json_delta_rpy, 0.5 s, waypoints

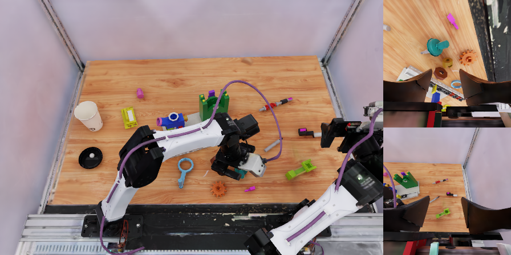R 203 -375 316, 98 0 -21, 1 -100 0, 86. L 194 -84 75, -14 -24 -96, -86 50 0, 74. Camera -179 3 955, 51 4 -86, 1 -100 -4

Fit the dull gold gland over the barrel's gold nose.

{"left": {"position": {"x": -4.3, "y": 1.3, "z": -8.3}, "rotation": {"roll": 1.1, "pitch": -0.5, "yaw": 0.4}, "grip": 0.86}}
